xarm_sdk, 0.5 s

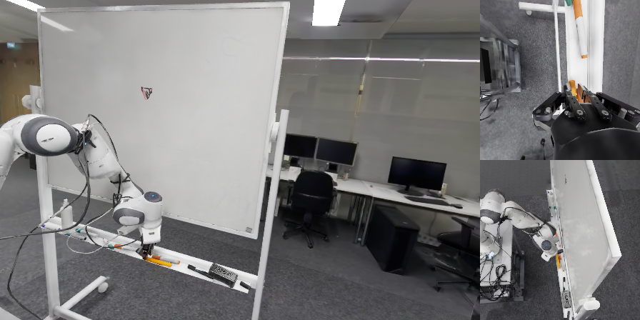R 537 -106 24, 18 22 -96, 98 0 18, 24. Camera -185 -739 702, 93 30 -20, 33 -94 11
arm.set_servo_cartesian([536.7, -106.2, 24.3, 169.3, -12.3, 92.3])
arm.set_gripper_position(237)

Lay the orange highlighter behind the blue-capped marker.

arm.set_servo_cartesian([540.0, -104.9, 20.8, 168.6, -11.9, 91.6])
arm.set_gripper_position(236)
